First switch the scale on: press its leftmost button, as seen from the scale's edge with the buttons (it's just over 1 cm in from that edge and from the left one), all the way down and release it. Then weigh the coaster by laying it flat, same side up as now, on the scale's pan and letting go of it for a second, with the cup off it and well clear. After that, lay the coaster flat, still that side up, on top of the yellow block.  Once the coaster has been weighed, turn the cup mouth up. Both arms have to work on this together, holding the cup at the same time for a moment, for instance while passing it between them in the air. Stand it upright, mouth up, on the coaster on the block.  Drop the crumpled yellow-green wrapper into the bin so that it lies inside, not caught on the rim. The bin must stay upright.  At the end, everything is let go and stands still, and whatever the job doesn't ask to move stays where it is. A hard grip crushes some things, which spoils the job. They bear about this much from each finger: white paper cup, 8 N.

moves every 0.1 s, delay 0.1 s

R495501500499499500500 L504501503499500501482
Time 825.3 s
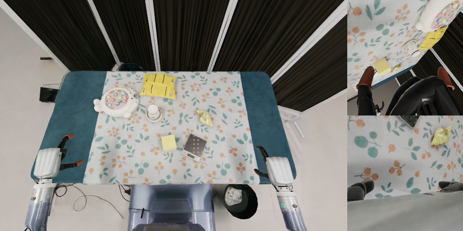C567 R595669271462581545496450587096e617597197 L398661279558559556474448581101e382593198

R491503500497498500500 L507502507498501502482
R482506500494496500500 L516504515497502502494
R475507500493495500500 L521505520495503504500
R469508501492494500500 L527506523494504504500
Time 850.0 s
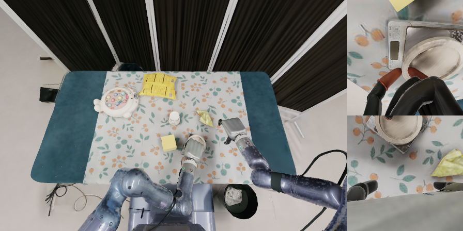C567 R564678302475597495481500598084e598577240 L529698283536593497533490594009e475611248

L500502503
L500499503
L500497503
L500496503
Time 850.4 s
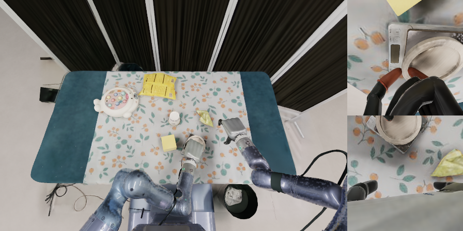C567 R564678302475597495481500598084e598577240 L529700282535594497534490594009e476611248

L501496503
L501496503
L501497503
L500498502
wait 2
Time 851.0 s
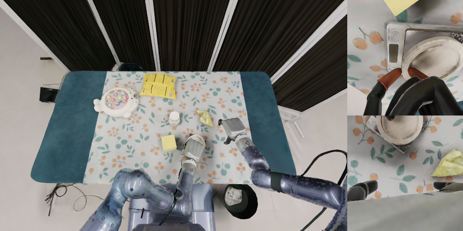C567 R564678302475597495481500598084e598577240 L529699283535594498533489594009e476611248

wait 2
L500505500499500500496
L499509499
L499510498
L499508499
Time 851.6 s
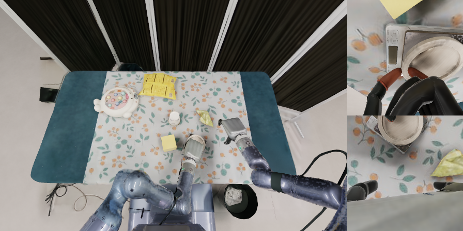C567 R564678302475597495481500598084e598577240 L529701283536593498533490594009e476612247

L499506500
L499505500e507497497
L500503499499500500530e508495498
L499501500500500501530
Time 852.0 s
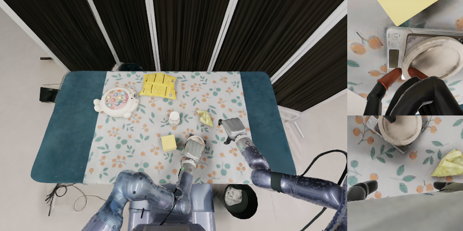C567 R564678302475597495481500598084e598577240 L529703283536593498533490594011e477612246

L499499500500500501517
L499498499500500501506
L500494499
L500491500
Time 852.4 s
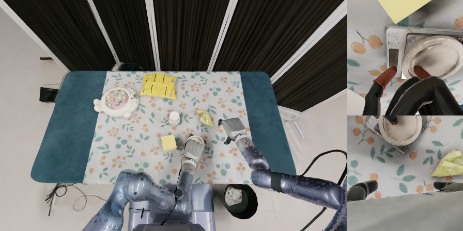C567 R564678302475597495481500598084e598577240 L529702283535594498533490594027e478611247

L499489501
L499489500e504485503
L500493499e505489501
L499498500
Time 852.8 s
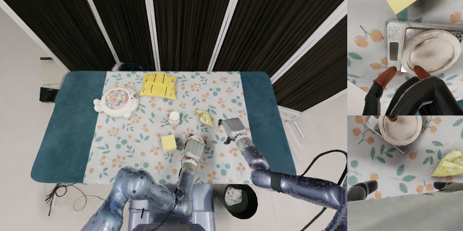C567 R564678302475597495481500598084e598577240 L529698283536593498533490594028e478607248

hold
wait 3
L499504500
L500507499
L500506498
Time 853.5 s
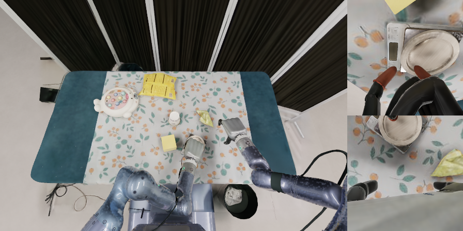C567 R564678302475597495481500598084e598577240 L529698283535594498533490594028e479607247

L501506499
L501507500
L500507499
L500505499
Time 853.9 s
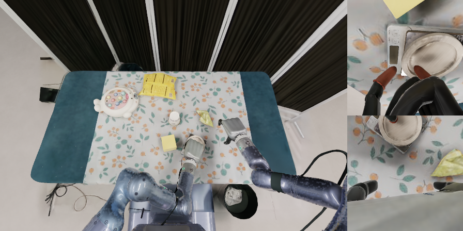C567 R564678302475597495481500598084e598577240 L529701283535594498533490594028e479609246

L501504500e506498497
L501505499e507498496
L500505499
L500505499
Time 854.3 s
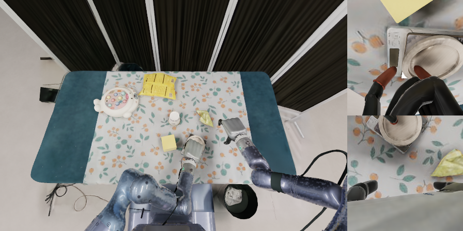C567 R564678302475597495481500598084e598577240 L529702283535594498533490594028e481609245

L501505499
L501505499
L500506498
L500500500500500500500
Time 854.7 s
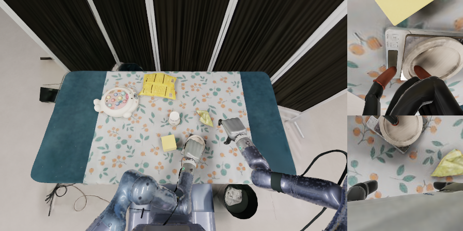C567 R564678302475597495481500598084e598577240 L529703284535594499533489594028e481610245

L500500500
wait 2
L500502499
L500503499
L500503499500500500469
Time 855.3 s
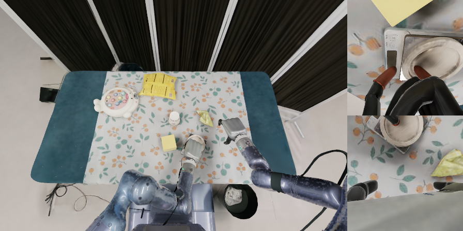C567 R564678302475597495481500598084e598577240 L529703284535594499532489594028e481610245

L500504499500500500469
L500503499500500500494
L500502498
L500502498
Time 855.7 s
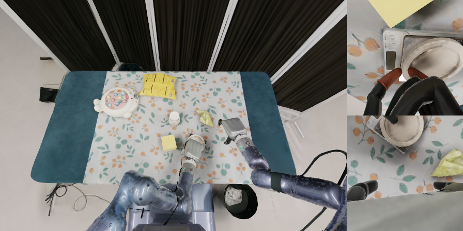C567 R564678302475597495481500598084e597577240 L529703284535593500532488594009e481610244

L500502498
L500502498
L500502498
L500502498
L500502498
L500502498
L500502498
R495500503 L497496498
R491500505 L494489498
R484501509 L490476501500498500496
R479501513 L488467503500497500496
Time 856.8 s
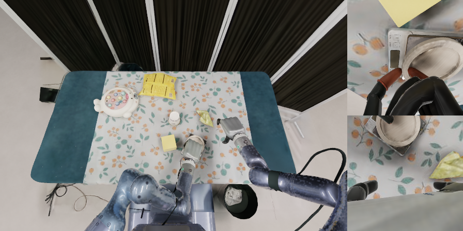C567 R562678304475597495481500598084e596577242 L527701283535594499532489594009e480607246

R481501511 L491471503
R480501512 L489473502500498499496
R477501514 L485470500500497499496
R479500512 L487475502501497499496
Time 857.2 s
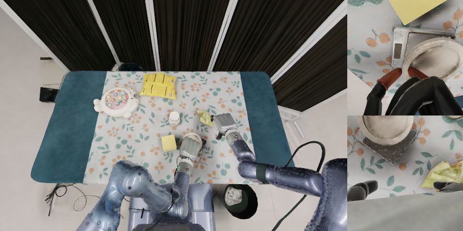C567 R554679309475597495481500598084e590578247 L522689283535594499529490595009e477598251

R478501513 L481482502501497500496
R473502516 L473486501500496500496
R466502517 L466488503500496500496
R468502517 L465491502500496500496
